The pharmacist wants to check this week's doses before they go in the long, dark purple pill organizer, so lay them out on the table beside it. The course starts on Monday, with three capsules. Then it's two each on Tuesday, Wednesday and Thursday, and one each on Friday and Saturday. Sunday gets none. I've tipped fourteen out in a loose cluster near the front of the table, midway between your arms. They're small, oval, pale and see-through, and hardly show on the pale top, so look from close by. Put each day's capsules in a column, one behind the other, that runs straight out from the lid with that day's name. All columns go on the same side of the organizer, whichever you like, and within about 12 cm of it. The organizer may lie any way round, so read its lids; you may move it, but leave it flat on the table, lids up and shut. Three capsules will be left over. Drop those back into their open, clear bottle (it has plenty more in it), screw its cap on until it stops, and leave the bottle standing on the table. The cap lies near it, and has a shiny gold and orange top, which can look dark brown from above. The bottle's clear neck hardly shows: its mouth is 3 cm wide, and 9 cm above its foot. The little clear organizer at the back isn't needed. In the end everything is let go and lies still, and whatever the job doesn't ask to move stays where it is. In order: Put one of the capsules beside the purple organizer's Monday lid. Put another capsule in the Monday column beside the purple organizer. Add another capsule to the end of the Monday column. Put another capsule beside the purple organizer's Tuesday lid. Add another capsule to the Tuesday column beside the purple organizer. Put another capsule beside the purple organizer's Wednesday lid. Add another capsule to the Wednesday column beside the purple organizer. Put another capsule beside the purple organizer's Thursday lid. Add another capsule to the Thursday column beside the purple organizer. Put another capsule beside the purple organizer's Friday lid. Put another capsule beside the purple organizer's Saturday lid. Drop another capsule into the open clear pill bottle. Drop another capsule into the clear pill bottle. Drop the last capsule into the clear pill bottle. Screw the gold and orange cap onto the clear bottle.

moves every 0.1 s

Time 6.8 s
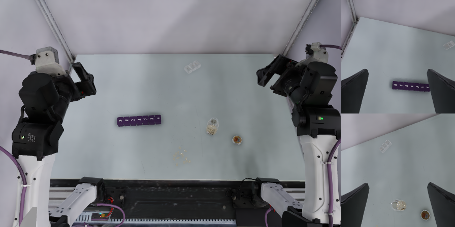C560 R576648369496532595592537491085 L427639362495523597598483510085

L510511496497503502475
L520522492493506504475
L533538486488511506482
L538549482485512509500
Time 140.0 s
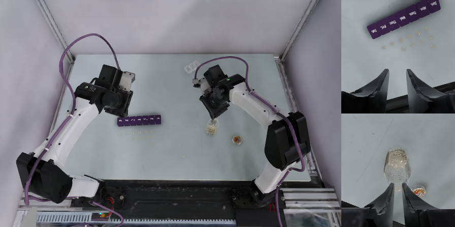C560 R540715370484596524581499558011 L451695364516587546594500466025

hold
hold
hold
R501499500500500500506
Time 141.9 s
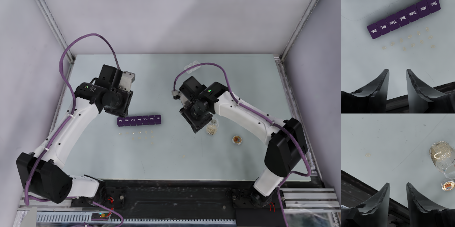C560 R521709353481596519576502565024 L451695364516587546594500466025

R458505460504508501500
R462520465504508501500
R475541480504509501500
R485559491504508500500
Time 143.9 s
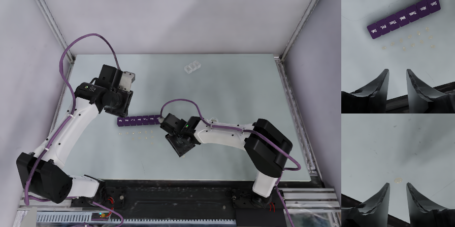C560 R507735339483596524580500560024 L451695364516587546594500466025

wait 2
R500504498
R501508498
R502512497
R502512497
R501509498
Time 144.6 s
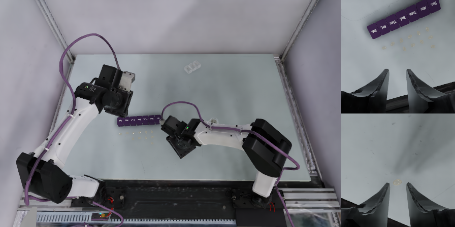C560 R508738338483596523580499560024 L451695364516587546594500466025

R499508499
R498508500
R498509500
R499507500
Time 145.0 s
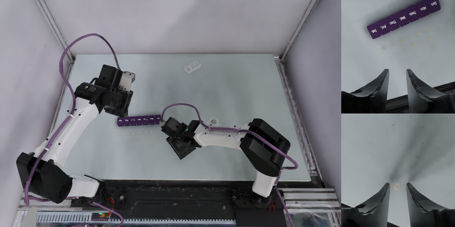C560 R508740338483596524580500560024 L451695364516587546594500466025

R499504500
hold
hold
hold
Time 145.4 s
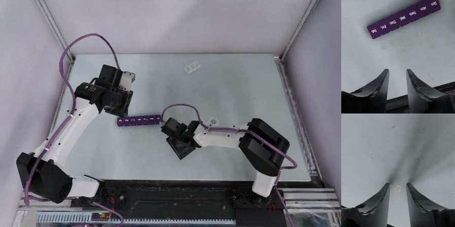C560 R508741338482596524580500560024 L451695364516587546594500466025

hold
hold
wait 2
R500500499500500500482
R500500499500500500482
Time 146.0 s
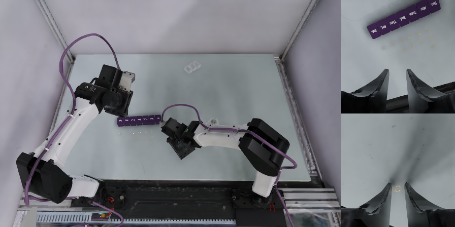C560 R508741338483596524580500560015 L451695364516587546594500466025

R500500499500500500488
R499500499500500500495
R499500499500500500495
R499500499500500500495
R500496500
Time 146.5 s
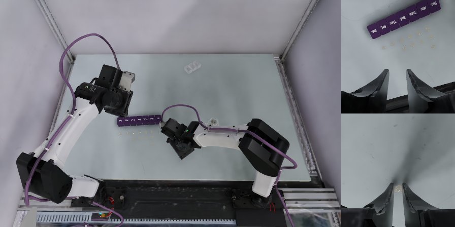C560 R508741338483596524580500560012 L451695364516587546594500466025

R500491501
R500484501
R500476501
R500467501
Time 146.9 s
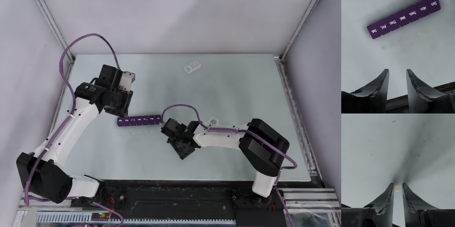C560 R509740337485596523580499560012 L451695364516587546594500466025

R497459503
R501449507502500503490
R506443511502500503490
R521438522
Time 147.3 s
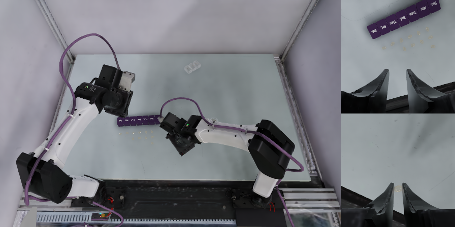C560 R508730339483596524580499560012 L451695364516587546594500466025

R533435533
R545437541
R550439541499498500490
R553452540498496499490
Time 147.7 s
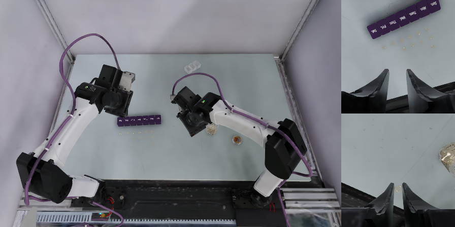C560 R519714353483595526584499555012 L451695364516587546594500466025

R555463541498494499490
R555478541498494500490
R553489540499493500490
R536506528498492500490
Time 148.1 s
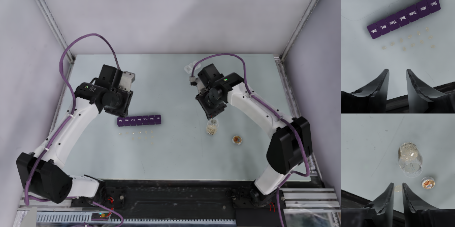C560 R535708365485595527585499553012 L451695364516587546594500466025

R520518517498492500490
R505519508499492501490
R498518503500493502490
R498511504501495503490
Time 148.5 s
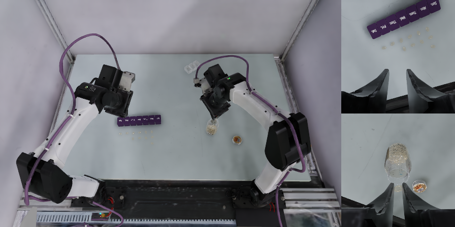C560 R541714368486596523583499556012 L451695364516587546594500466025

R497507505502496503490
R498503505501496503490
R498501504501496503490
R498499503501497502490
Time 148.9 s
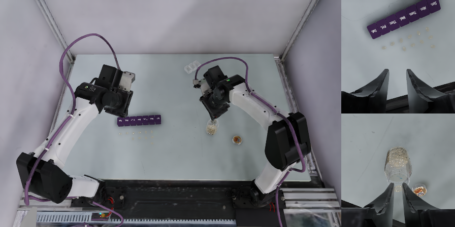C560 R540716369485596524582499557012 L451695364516587546594500466025

R499500502500497502490
R499500502500497502490
R500500502500497502490
hold
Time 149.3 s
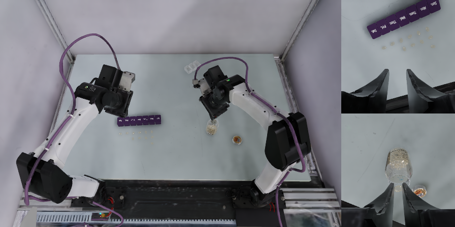C560 R539716369483596524581499558012 L451695364516587546594500466025

hold
hold
hold
hold
